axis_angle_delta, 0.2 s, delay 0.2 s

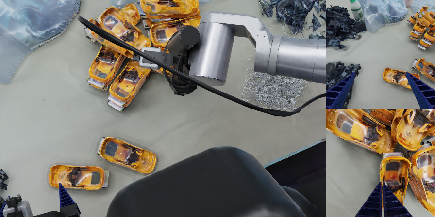R 378 -152 57, 19 21 -96, 85 -52 5, 5. L 241 225 154, 80 -12 -59, -16 -99 -2, 103. Camera 127 -7 1180, 16 -7 -98, -41 -91 0

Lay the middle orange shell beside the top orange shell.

right position: -2.8 1.5 4.8; rotation: -0.11 0.47 -0.88 2.4; gripper: 0.0
